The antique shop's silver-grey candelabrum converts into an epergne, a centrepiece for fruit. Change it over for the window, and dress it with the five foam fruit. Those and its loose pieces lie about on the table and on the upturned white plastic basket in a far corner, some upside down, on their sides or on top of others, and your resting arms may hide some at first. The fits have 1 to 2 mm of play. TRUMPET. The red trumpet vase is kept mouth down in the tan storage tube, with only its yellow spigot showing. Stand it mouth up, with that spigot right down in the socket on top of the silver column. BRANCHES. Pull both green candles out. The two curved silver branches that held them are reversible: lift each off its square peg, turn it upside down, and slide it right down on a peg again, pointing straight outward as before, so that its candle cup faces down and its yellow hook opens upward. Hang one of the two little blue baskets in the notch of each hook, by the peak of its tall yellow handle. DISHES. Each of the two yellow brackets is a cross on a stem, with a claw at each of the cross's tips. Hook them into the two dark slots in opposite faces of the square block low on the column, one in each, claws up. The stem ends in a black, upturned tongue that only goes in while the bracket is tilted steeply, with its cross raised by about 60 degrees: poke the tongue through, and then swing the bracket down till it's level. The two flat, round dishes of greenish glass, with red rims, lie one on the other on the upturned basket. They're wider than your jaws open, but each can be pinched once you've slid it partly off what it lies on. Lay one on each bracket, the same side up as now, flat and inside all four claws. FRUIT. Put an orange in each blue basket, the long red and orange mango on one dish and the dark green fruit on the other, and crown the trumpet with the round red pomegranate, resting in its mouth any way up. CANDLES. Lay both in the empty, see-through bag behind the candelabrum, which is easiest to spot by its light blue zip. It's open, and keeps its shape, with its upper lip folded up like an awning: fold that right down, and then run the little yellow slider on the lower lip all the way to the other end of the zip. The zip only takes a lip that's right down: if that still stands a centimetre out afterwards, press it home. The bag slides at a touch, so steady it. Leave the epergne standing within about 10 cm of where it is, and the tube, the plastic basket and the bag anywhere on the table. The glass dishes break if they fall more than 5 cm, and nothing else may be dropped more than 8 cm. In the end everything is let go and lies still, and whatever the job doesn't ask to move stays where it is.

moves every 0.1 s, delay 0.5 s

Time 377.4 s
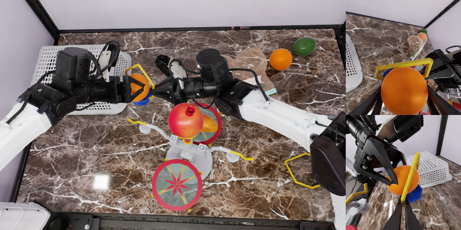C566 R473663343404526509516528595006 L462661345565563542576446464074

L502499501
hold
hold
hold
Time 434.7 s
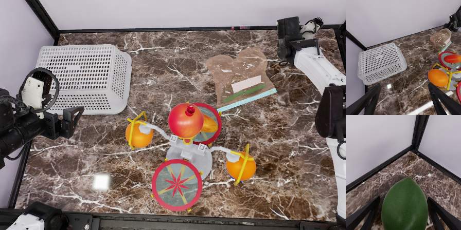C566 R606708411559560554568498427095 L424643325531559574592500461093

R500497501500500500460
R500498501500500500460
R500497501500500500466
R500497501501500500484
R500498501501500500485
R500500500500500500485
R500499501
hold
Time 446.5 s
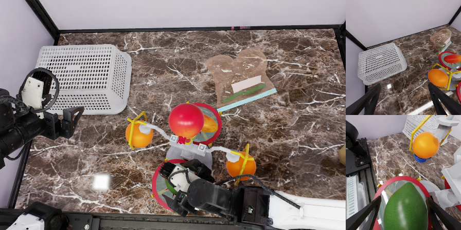C566 R486682285432560541551499586090 L424643325531559574592500461093

R513490493
R519483490
R523476487
R524472486
R521478486
R520485489
R516481493501502499500
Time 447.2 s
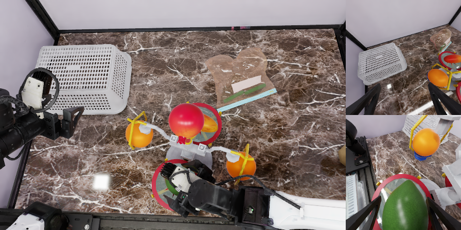C566 R488683285432562541551499586090 L424643325531559574592500461093

R514471494501504500500
R515446493500506504500
R516422493499508508500
R525407501499510511500
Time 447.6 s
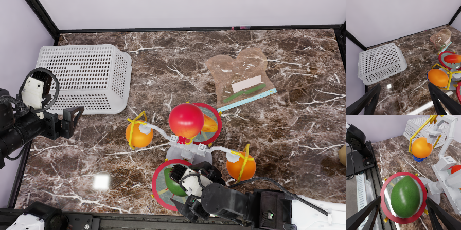C566 R493675282430559539550502587090 L424643325531559574592500461093

R537408509499512511500
R552432527499515505500
R560453541500517501500
R564476557500519496500
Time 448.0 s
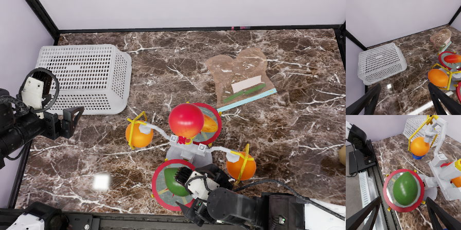C566 R496670279431561540552502586090 L424643325531559574592500461093

R564488562501519494500
R564494557501516493500
R564497551501513493500
R568498542501511493500
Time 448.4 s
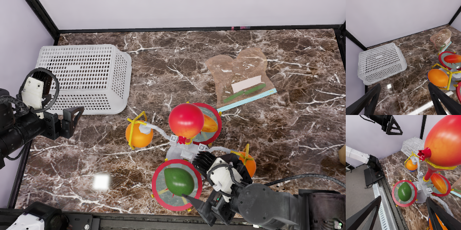C566 R504643282427551546558511580090 L424643325531559574592500461093

R570501536501511493500
R573507527500511493500
R574511522499511492500
R575512514498511492500
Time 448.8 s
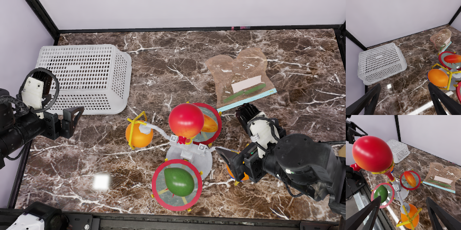C566 R524640303443554562577509563090 L424643325531559574592500461093

R576511509498511492500
R562511500498508493500
R548510495498505494500
R523508491498499496500
